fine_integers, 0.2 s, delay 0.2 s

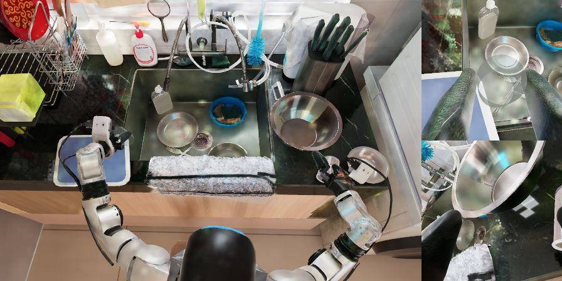R 368 -274 129, 91 19 -36, -8 -78 -62, 77. L 385 372 103, 81 -4 -58, 1 -100 9, 39. Camera -5 -6 862, 47 10 -88, 15 -99 -3
36788,-27353,12877,-21632,5816,-13648,7737,38537,37157,10294,27274,776,13977,3892

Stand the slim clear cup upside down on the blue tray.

35808,-29936,10970,-23732,5521,-13798,7800,37228,41830,7700,29089,2091,12701,0
